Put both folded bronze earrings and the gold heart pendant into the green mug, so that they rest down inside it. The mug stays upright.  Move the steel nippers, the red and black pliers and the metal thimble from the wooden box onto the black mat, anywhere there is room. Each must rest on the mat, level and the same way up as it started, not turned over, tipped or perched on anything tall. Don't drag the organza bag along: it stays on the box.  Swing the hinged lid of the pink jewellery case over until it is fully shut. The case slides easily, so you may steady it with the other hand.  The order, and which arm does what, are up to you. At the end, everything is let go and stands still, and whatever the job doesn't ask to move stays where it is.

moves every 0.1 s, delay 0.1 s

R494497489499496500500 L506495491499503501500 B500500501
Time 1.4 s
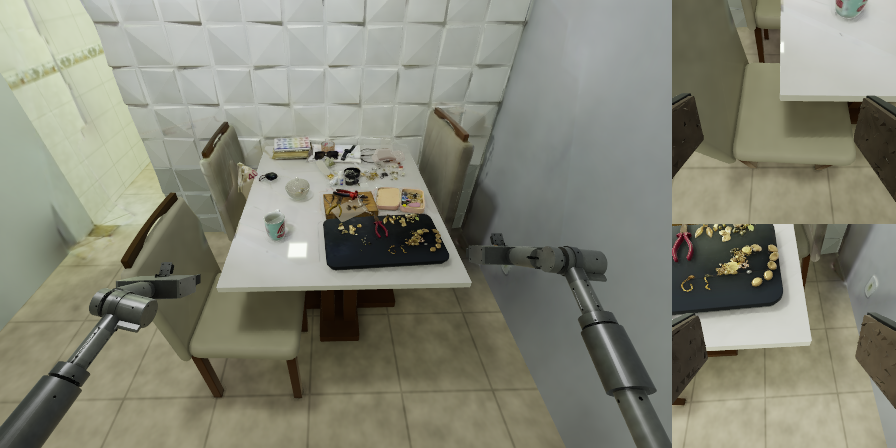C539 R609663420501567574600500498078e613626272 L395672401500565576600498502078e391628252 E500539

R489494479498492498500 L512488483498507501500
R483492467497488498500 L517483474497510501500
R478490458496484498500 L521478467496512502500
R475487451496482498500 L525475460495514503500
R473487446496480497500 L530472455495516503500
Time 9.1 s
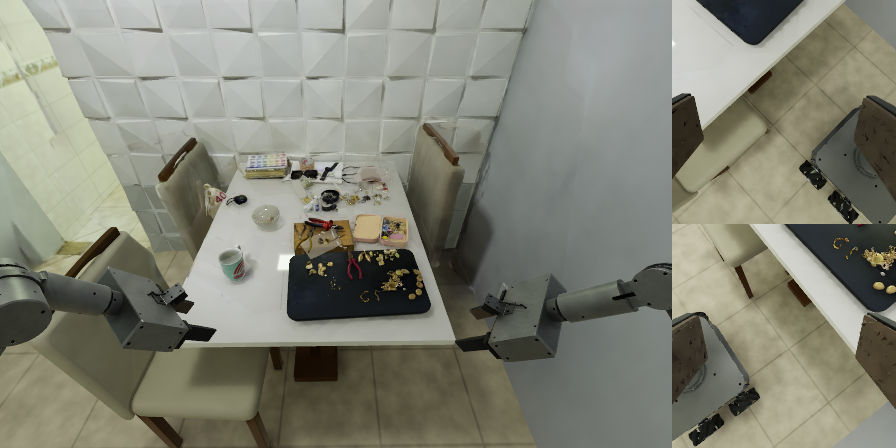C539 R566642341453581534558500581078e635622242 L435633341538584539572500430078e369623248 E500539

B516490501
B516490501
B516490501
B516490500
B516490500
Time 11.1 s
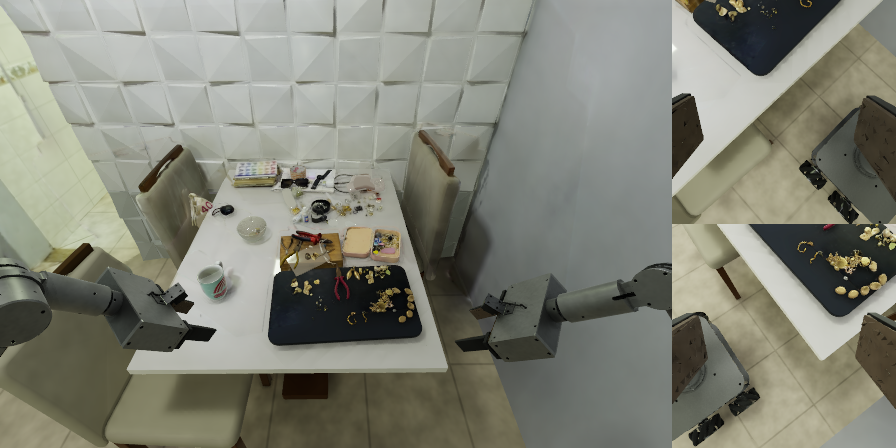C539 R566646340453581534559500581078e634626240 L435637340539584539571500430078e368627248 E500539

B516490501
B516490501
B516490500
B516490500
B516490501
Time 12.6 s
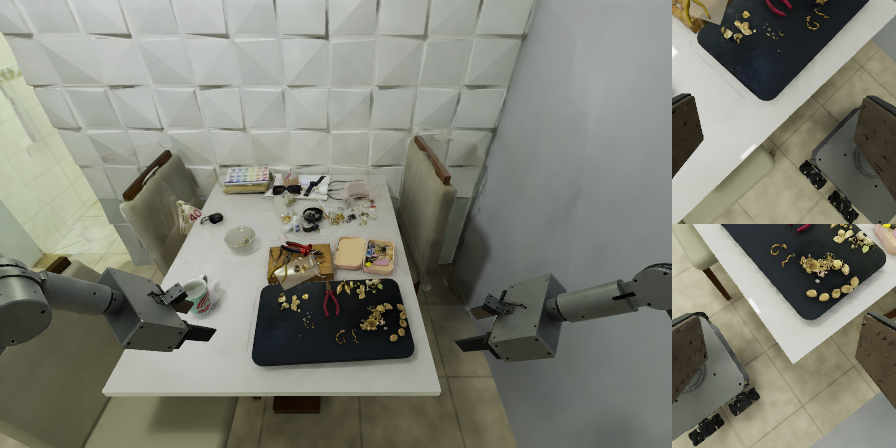C540 R565646342452581533557500582078e635626244 L434637340538584540572500431078e369626246 E500539

B516490501
B516492500
B517494500
B517495500
B517496500
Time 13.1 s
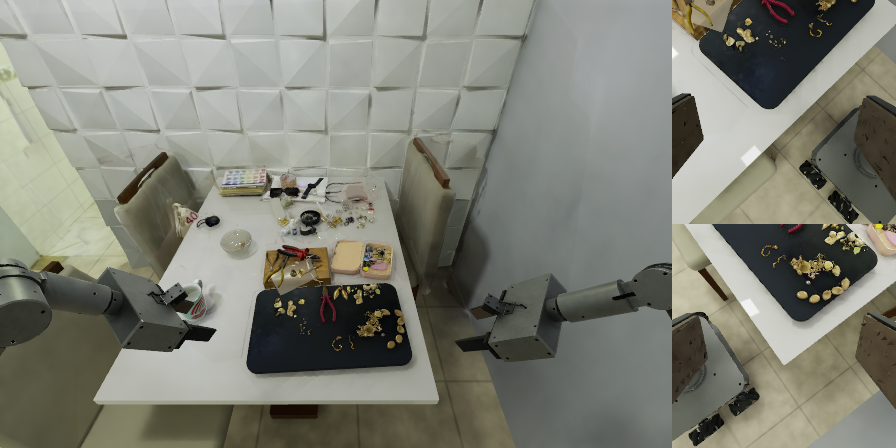C539 R566641342453581534558500581078e635621243 L435633341538584539572500430078e368622248 E500539

B517496500
B518496500
B518496500
B518496500
B518496500
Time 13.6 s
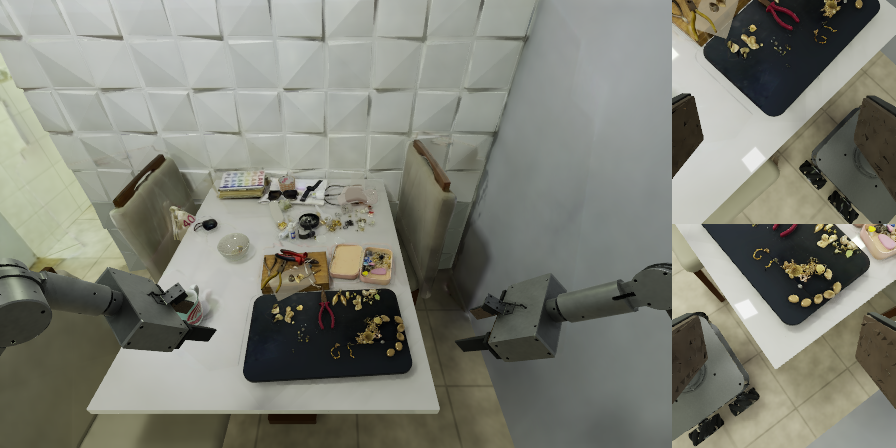C539 R565643342453581533558500582078e634623243 L434634341538584539572500430078e368624248 E500539

B518496500
B518496500
B517496500
B517496500
B517496500
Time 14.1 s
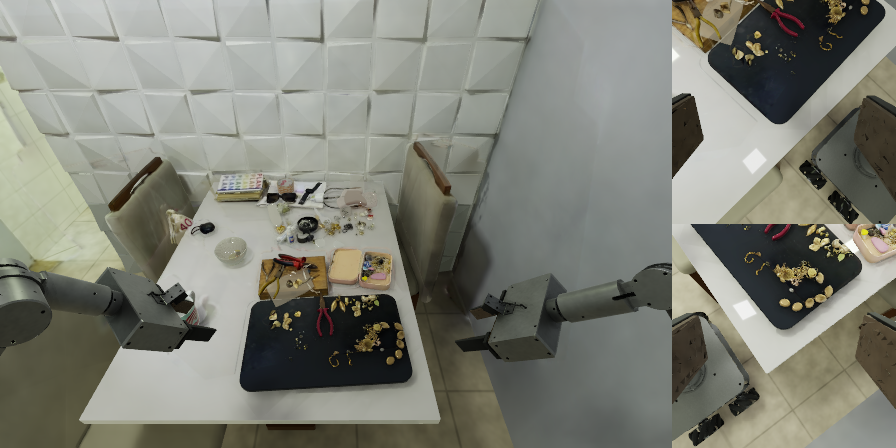C539 R568643341453581533558500582078e637623242 L436634339538584539572500431078e371624246 E500539

B518496500
B518496500
B518495500
B518495500
B518496500
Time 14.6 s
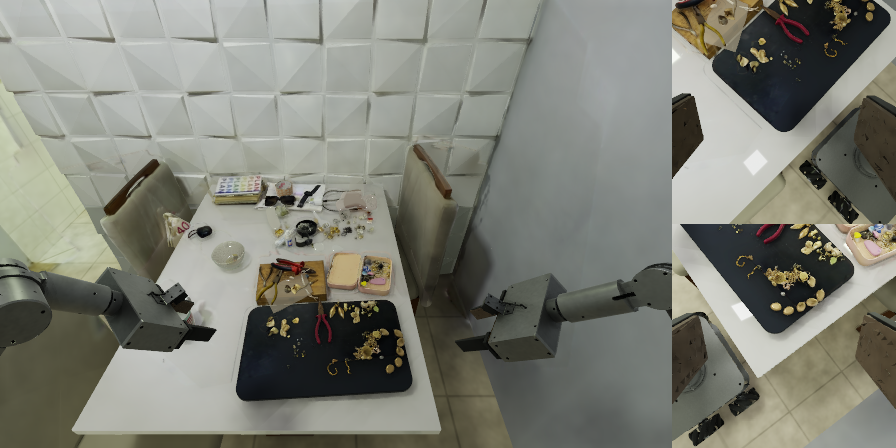C540 R565645338453581534559500581078e633624239 L433636338539584539571500430078e367625246 E500539

B518496500
B518496500
B518496500
B517496500
B517496500
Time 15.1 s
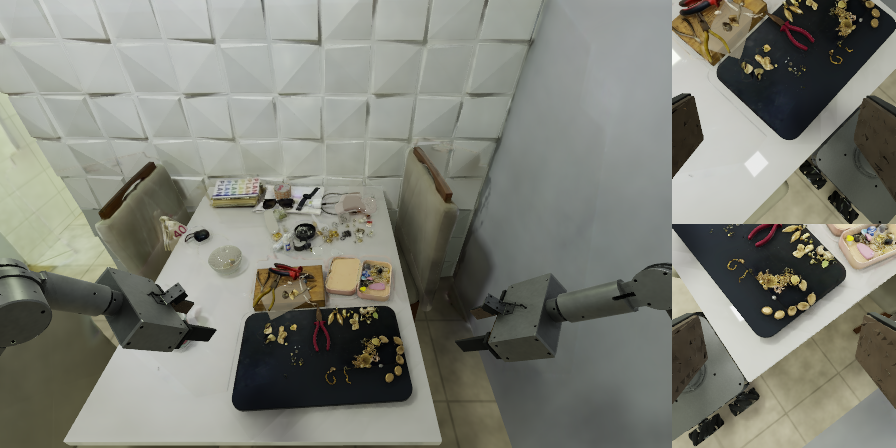C539 R567644340453581533558500582078e637624241 L436635338538584539572500431078e370625245 E500539

B517496500
B518496500
B518496500
B518496500
B518496500
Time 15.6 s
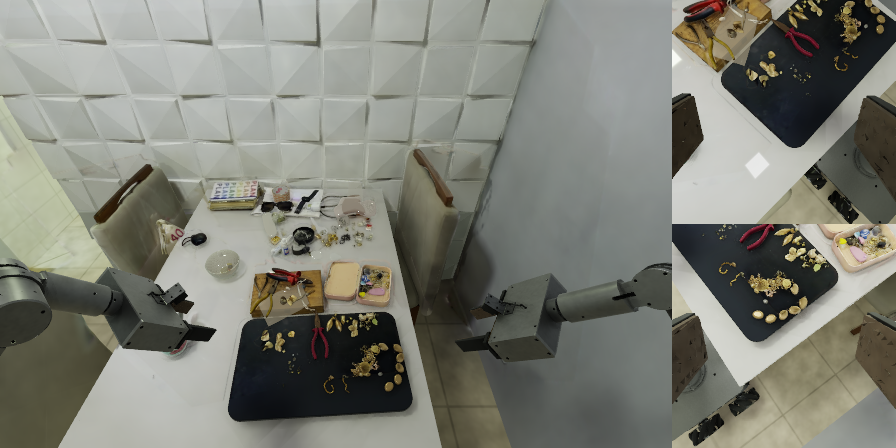C538 R565637341452581533558500582078e634617243 L433629339538584539572500431078e368618246 E500539

B518496500
B518496500
B518496500
B518496500
B517496500
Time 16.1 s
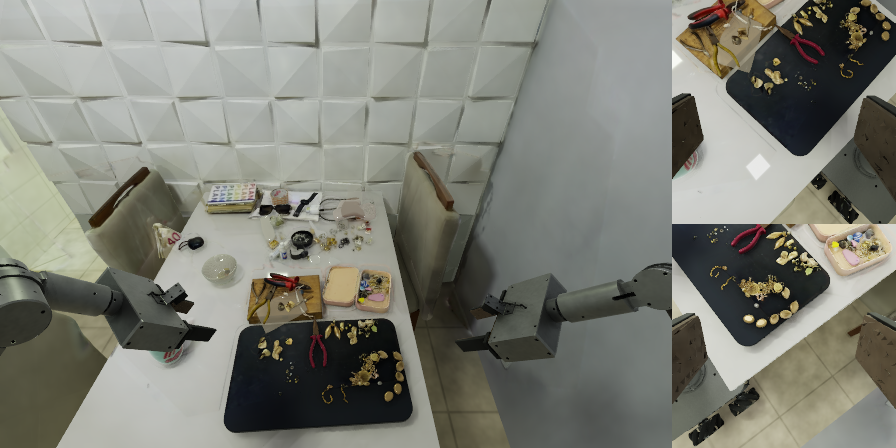C540 R565643340453581534558500581078e634623241 L433634339538584539572500430078e367623246 E500539

B517496500
B517496500
B518496500
B518496500
B518495500
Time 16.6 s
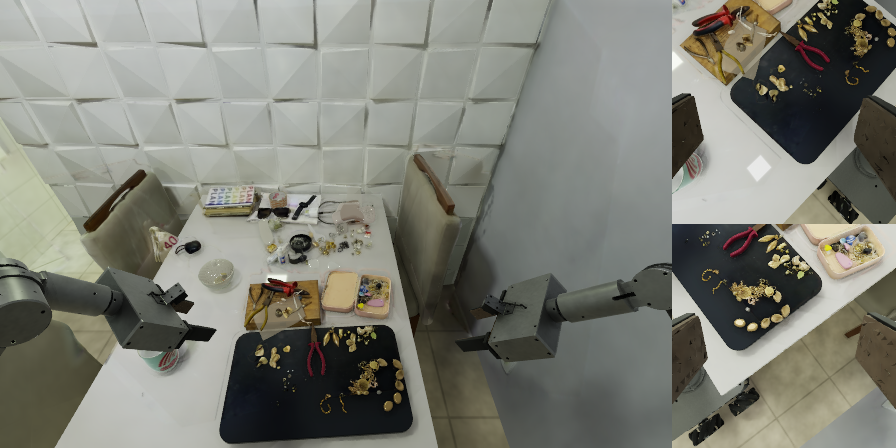C539 R566642342453581534558500581078e635622243 L434633341538584539572500430078e368623248 E500539

B518495500
B518496500
B518496500
B518496500
B518496500
